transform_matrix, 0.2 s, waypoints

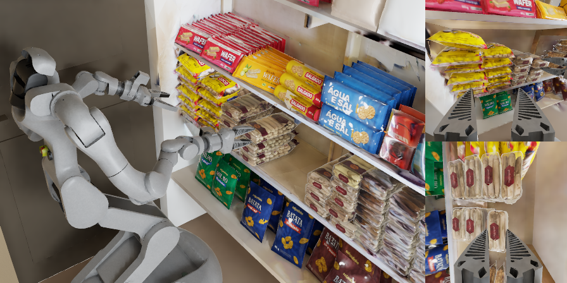R 489 -92 154, 98 3 -22, 22 1 98, 49. L 329 276 189, 86 -23 -45, -26 -96 0, 119. Base. Camera -624 -1432 1308, 47 68 -56, 82 -57 0
right matrix: -0.034 0.218 0.975 0.489 0.999 0.009 0.032 -0.092 -0.002 0.976 -0.219 0.154; gripper: 0.049
left matrix: 0.435 -0.263 0.862 0.329 -0.120 -0.965 -0.234 0.276 0.893 -0.001 -0.451 0.189; gripper: 0.119
base: 0.000 0.000 0.000

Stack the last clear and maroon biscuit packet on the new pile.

right matrix: -0.030 0.214 0.976 0.490 1.000 0.011 0.029 -0.092 -0.005 0.977 -0.214 0.152; gripper: 0.044
left matrix: 0.435 -0.262 0.861 0.329 -0.120 -0.965 -0.233 0.276 0.892 -0.002 -0.451 0.189
